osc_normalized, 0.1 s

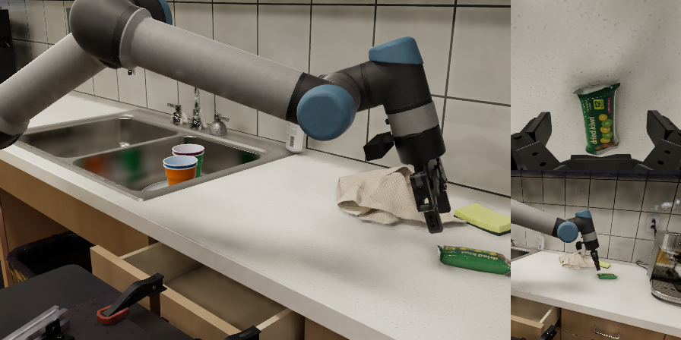R 547 -746 74, 11 -32 -94, 95 31 0, 85. Camera -258 -1106 429, 68 67 -31, 70 -71 0

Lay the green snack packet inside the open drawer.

[0.014, -0.029, -0.063, 0.000, 0.000, 0.000, -0.99]
